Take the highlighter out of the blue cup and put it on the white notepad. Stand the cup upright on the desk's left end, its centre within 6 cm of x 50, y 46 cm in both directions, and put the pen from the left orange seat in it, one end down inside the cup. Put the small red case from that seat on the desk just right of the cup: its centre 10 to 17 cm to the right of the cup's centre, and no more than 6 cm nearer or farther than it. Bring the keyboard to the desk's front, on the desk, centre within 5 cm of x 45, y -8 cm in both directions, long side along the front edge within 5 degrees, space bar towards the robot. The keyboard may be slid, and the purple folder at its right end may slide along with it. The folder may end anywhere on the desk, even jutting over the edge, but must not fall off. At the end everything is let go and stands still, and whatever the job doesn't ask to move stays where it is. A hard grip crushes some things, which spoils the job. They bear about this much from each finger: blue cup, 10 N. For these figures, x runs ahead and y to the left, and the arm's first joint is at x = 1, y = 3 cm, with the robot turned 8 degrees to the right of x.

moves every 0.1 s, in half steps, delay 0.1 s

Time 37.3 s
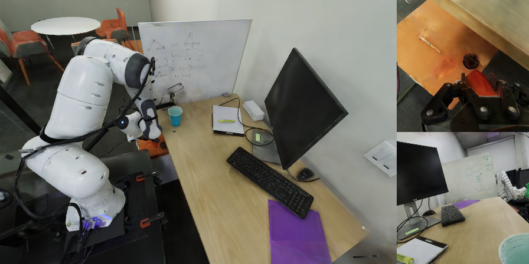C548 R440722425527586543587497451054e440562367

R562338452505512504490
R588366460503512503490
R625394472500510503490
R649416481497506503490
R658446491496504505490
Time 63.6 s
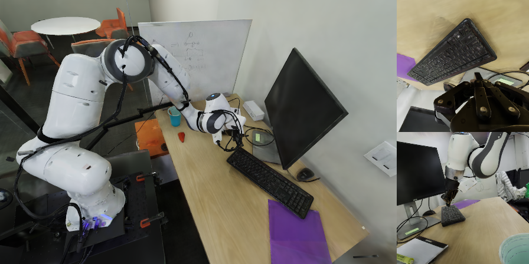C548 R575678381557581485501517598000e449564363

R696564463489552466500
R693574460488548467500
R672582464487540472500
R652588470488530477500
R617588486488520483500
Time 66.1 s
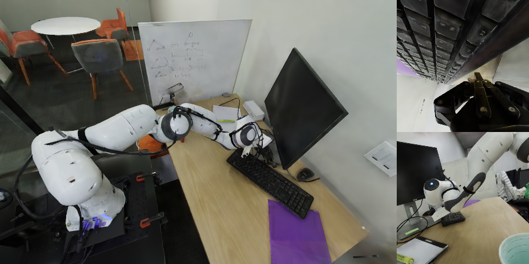C548 R623700363562563453546519587000e478619354

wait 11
R492500494
R484502482502502501500
R472504465
R464504456503502500500
R466502460
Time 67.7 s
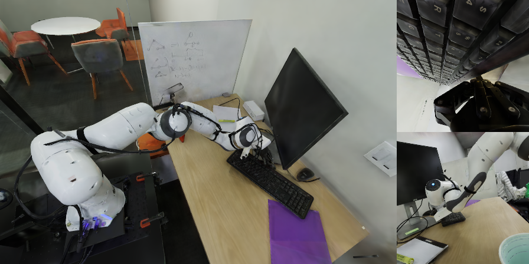C548 R621701360561563452547520586000e477617356

R461504453503506500500
R461504453503506500500e481454523
R465502454503506500500e485456519
R465504457504506501500
R471506466506504502500
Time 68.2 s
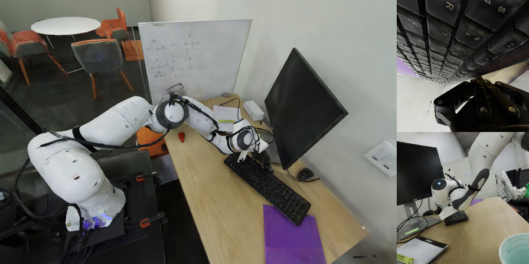C548 R616701354561562451548521585000e473611361

R473506470506504502500
R474504472504504501500
R474504472504504501500
R474504472504504501500
R477504474
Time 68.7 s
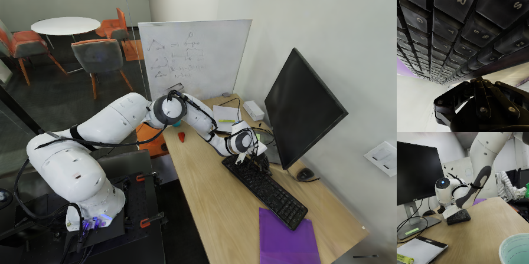C548 R612701350559563450549521585000e472607363

R483504479
R488504483
R491504485
R493504487
R500500500500500500500
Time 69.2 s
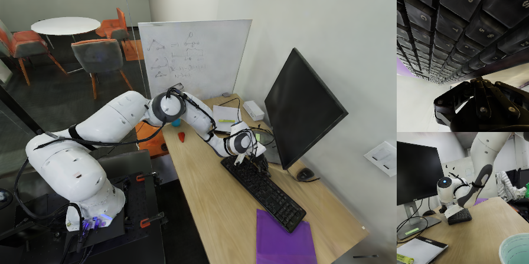C548 R610701348558564450549521584000e471605364

hold
hold
hold
hold
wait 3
R495476509
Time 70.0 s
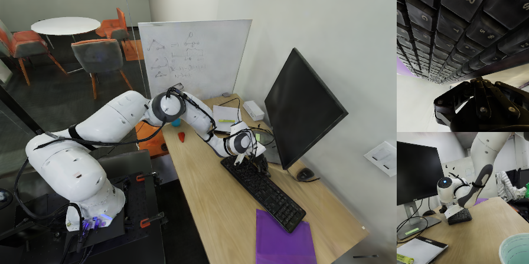C548 R610701348559564450549521584000e470605364

R491454518502498501500
R479432507505492504500
R469420491507488508500
R456426439512474514500
R447440396515464520500
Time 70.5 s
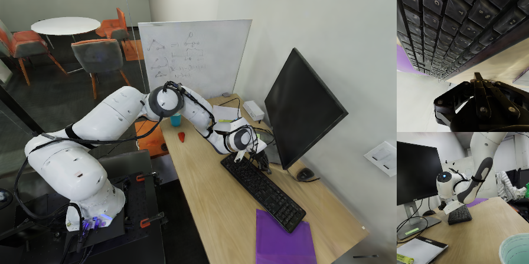C548 R609693349560565452547520586000e470597363

R447460352519454528500
R453472332522450530500
R483474343522450530500
R512466366521452525500
R525458415517464514500
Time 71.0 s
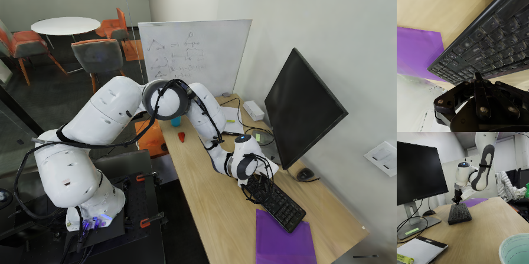C548 R602692322555579473521518596000e477576342

R548464431512466510500
R543478460506474505500
R559498442505472509500
R570510413504468514500
R563512415504474511500
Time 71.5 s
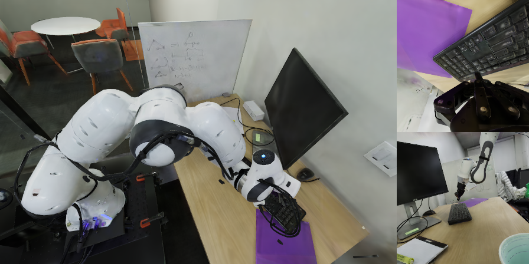C548 R608685312552585492500510600000e483569310

R578514386505470509500
R580532372507462511500
R586544361509452515500
R584566363513454513500
R579590369514458511500
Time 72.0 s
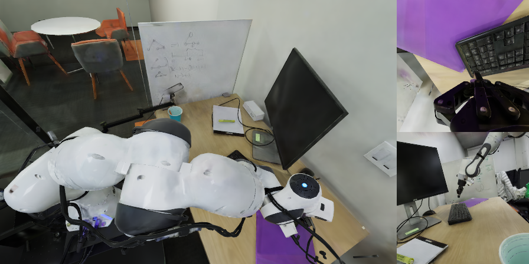C548 R618682294543590505473507596000e484578284

R563612409514472508500
R547624445512482504500
R533616475509490502500
R523602488507496501500
R516580490
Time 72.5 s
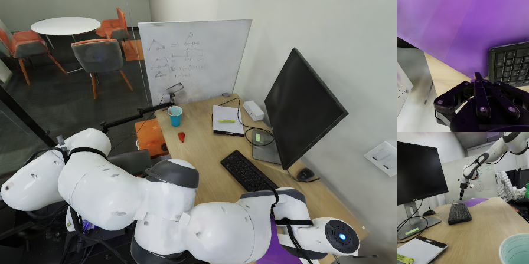C548 R625693281536592517456501590000e488600276

R512566489
R506552487
R503544484
R500540484
R500538484
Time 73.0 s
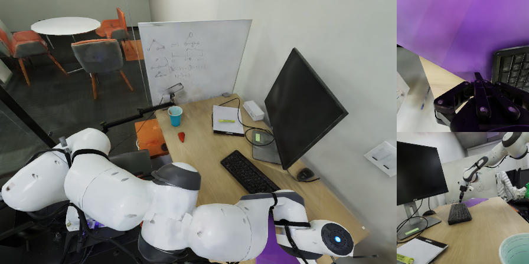C548 R627698281537591518456500590000e489607278

R498538486
R498540486
R500536484
R501524486
R503508490
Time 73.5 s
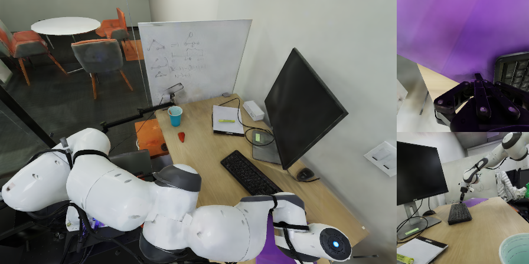C548 R626702281536591519456498590000e489609278

R503500493
R501500496
hold
hold
hold
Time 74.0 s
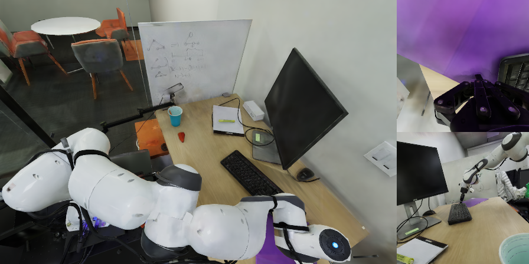C548 R627703279537591518457499590000e489611279

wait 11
R487500510499498502500
R476500524499496502500
R458500543497492503500
R445500559496490505500
R432500569495490506500
R424500572494490508500
R417500575494492508500
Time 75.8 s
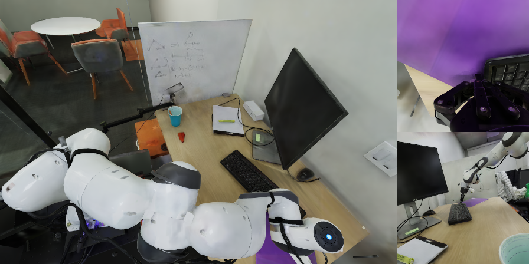C548 R622703286534592520452499588000e489604278

R413502579492494509500
R411502582492494509500
R414502582492494509500
R429502566495496506500
R437502560495498506500
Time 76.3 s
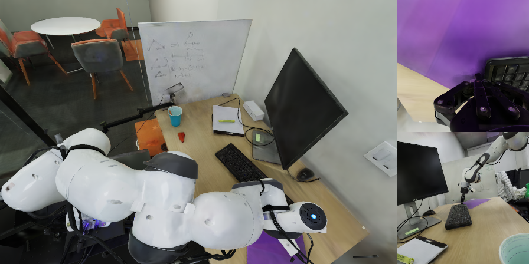C548 R612703297529594519448499585000e487593277

R445502553495498503500
R449502551495498503500
R453502552495498503500
R461502546
R465502544
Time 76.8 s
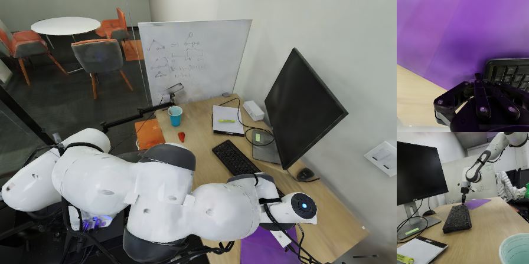C548 R605703303526595518447498585000e486587278

R469500542
R469500542
R469500545497500500500
R469500545
R475500541
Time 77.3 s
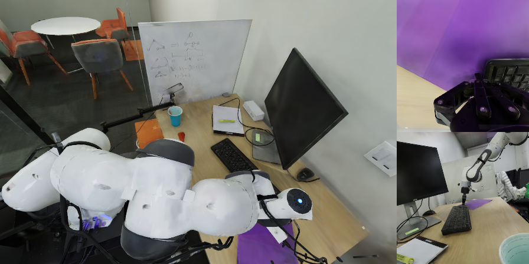C548 R602703305525595518447498585000e485584279

R478500537
R482500532
R483500530
R486500530
R500500500500500500500
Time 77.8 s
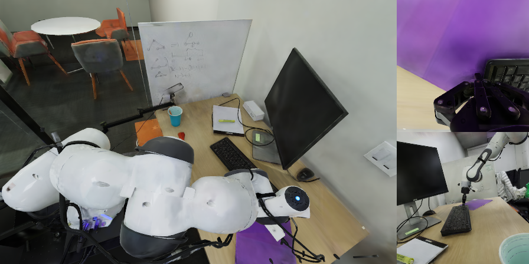C548 R601703306524595518447498585000e485583279

hold
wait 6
R503476500
R506452499
R492426529501500496500
R479404558502500491500
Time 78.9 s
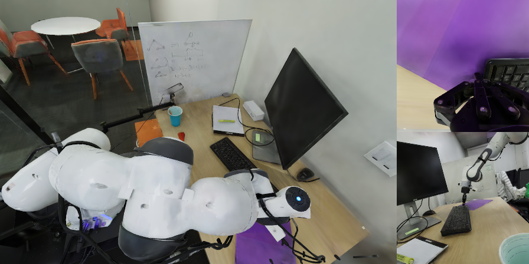C548 R601702306524595518447497585000e484582279

R452410602500500487540
R432422636500502484540
R419444653500502484540
R415460657498502483540
R426470653498502483540
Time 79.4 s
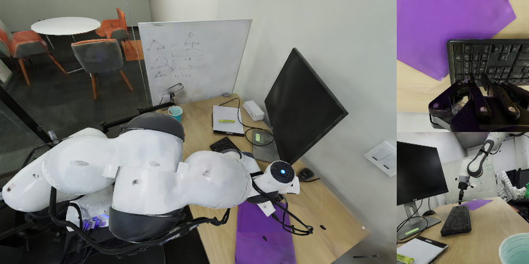C548 R593691328529593521447498584026e481571285

R440472652497504485540
R466476655499504489540
R491478659499502492540
R524488655499502494531
R554498651498500499522
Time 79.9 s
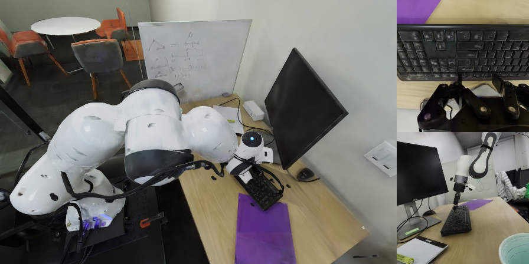C548 R582691360532592520446500584071e481565304

R566522625499500502513
R569546606
R559564573
R548570552503504500500
R538560533
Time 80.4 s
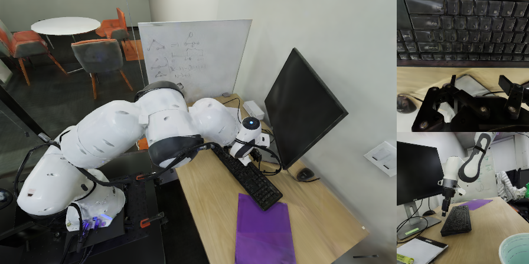C548 R587696380530593519445500584088e485573316

R532546523
R529528518
R526518518
R525508517
R522502518
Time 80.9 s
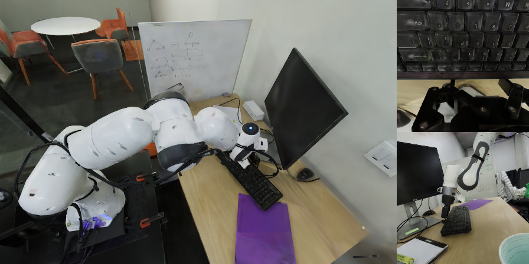C548 R588705381529594519446500584088e488581318

R522498518
R520496516
R520494516
R517496517
R513496513
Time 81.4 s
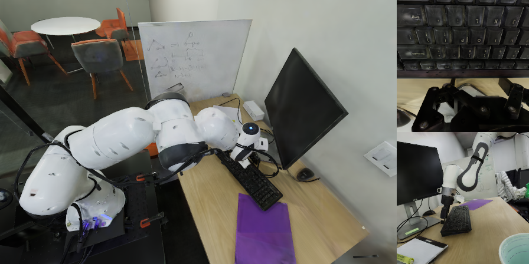C548 R590705382530593519446500584088e489583319

R508500506
R504500501
hold
hold
hold
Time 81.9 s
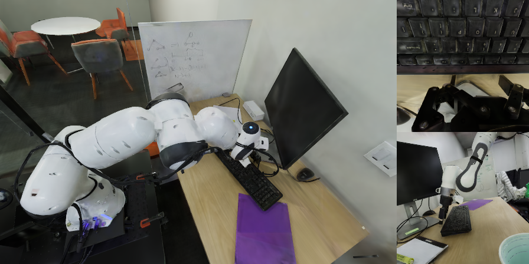C548 R591705383531593520447500585088e489584321

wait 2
R483500492497498507500
R471500482492498514500
R445502466486500524500
R424500452479500532500
R407494441476502540500
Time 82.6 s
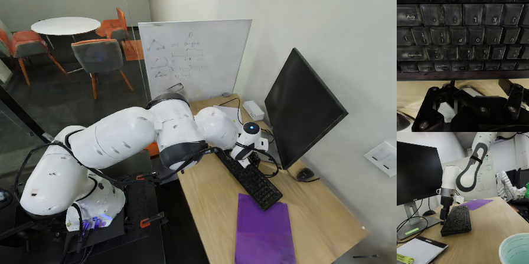C548 R589707381527595517448500585088e489583321

R391492431474504546500
R407492443478502537500
R401492441481502533500
R392494437483502530500
R406494445486500524500
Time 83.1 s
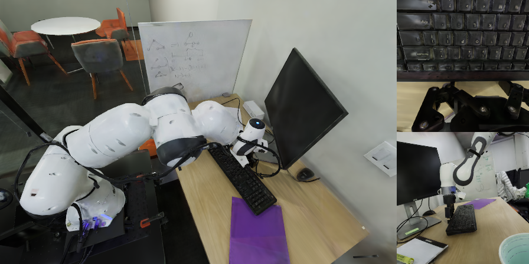C548 R579707374510599506451500587088e487579320

R397490440489502520500
R388490436490504515500
R400490443492504514500
R392488439494506511500
R388488436494508508500
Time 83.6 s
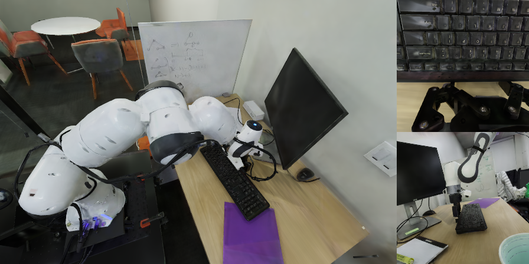C548 R568708368503600502452499588088e485572318

R403488445495506506500
R395488442495508506500
R395488442496508505500
R403488445496508505500
R406488448495508503500
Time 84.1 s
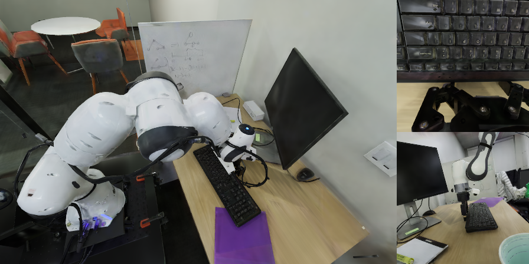C548 R557708361502600502455499589088e481565315

R409490450495506503500
R417488457495506503500
R422488460495504503500
R431488465495504503500
R438488468495504503500
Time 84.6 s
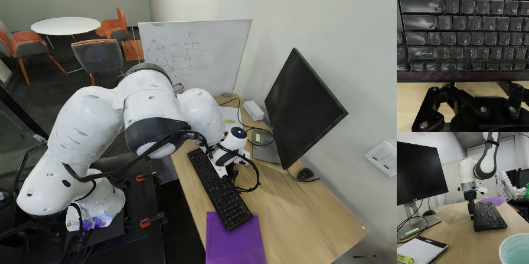C548 R548708356501600502458499591088e477560314

R443488469495504503500
R444488471495502503500
R444488471
R446488472
R452488474
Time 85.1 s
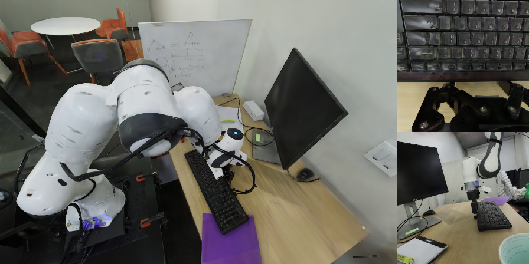C548 R544708354501600502459499591088e476558313

R458488476
R461488479
R462490480
R500500500500500500500
R500500500
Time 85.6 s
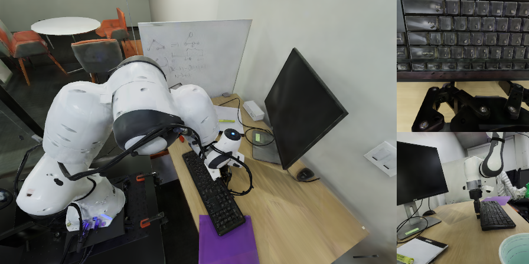C548 R541707352500600501459499591088e474556313

R505502504
R505502504
R505502504
R503502505
R503502505
R503502505
R503502505
R502502504
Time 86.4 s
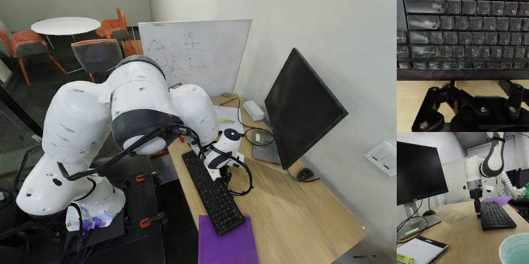C548 R541707352501600501459499591088e474556312

R503504503
R503504503
R502504501
R502504501
R503502503
hold
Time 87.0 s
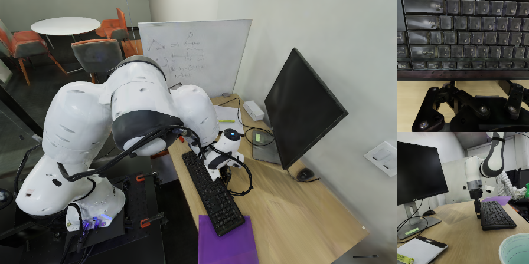C548 R541707352501600502459499591088e474556312

hold
hold
hold
hold
hold
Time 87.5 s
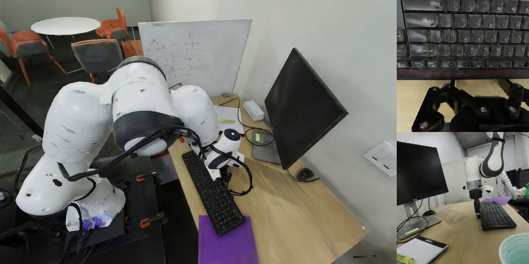C548 R541707353501600502459499591088e474556312

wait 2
R510486503
R522472510
R528432513
R528398510
R517354504
R507322498
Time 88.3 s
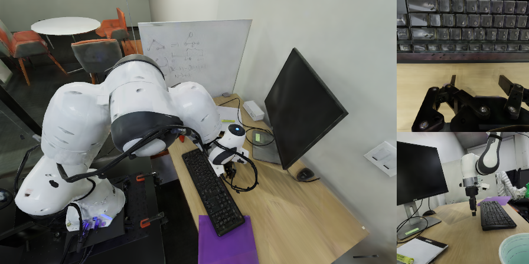C548 R547700356502600503460498592088e473554311

R493358492496498505500
R482406488496496505500
R473458489498496506500
R470488489499496507500
R470498489499496507500
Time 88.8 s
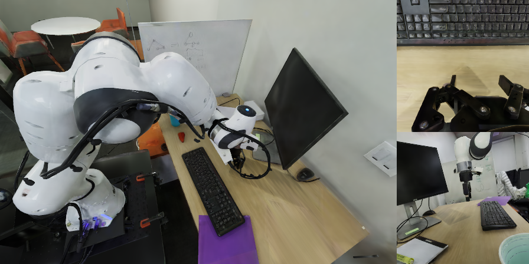C548 R551680357503600501461500592088e464546311

R472498490499496507500
R479494494
R487490494
R494488495
R495490496
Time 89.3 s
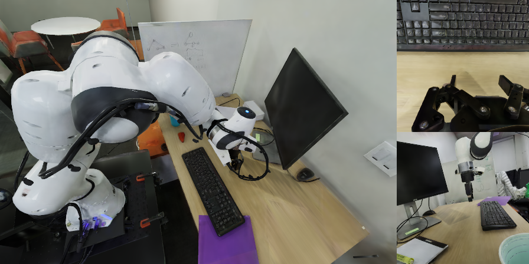C548 R547681356500600502459498591088e463545310

R498494499
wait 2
R502504501
R502504501
R503504503
R503504503
R503504503
R503504503
R503504503
R503504503
R503504503
R503504503
R504502501
R504502501
R504502501
R504502501
R503500503
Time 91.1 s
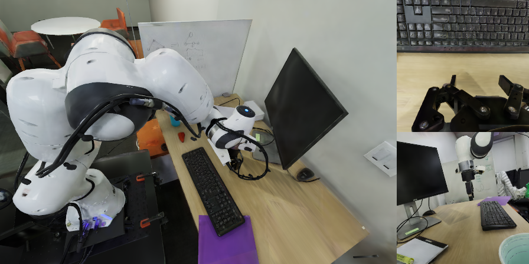C548 R546680355500600501459499591088e462544311

R505500504
R505498504
R503500503
hold
hold
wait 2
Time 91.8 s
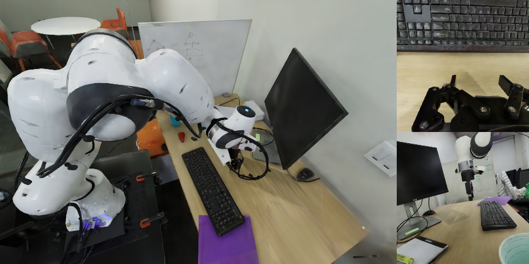C548 R547680355500600501459499591088e462544311

hold
hold
hold
hold
hold
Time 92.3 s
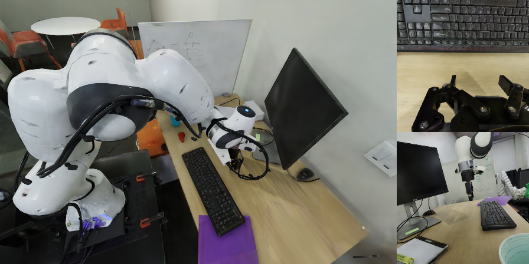C548 R547680355500600501459499591088e462544311

hold
hold
hold
hold
hold
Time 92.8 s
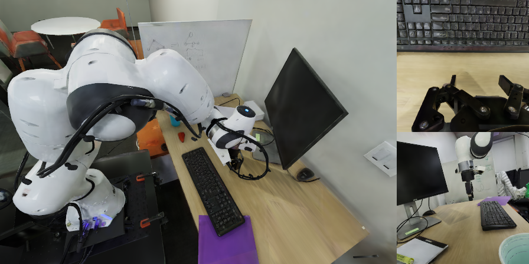C548 R547680355500600501459499591088e462544311

done
